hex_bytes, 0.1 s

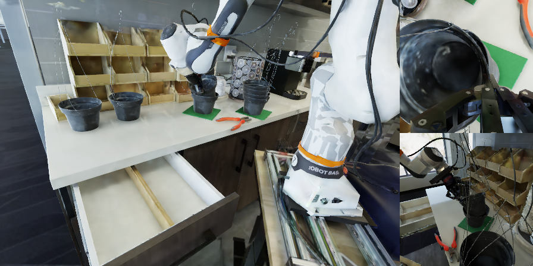R 39 257 913, 43 72 55, 12 55 -82, 2. Camera 396, 4 47 88, 100 -9 0

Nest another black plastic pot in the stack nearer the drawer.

8077EA81577F7CE7EEFE6
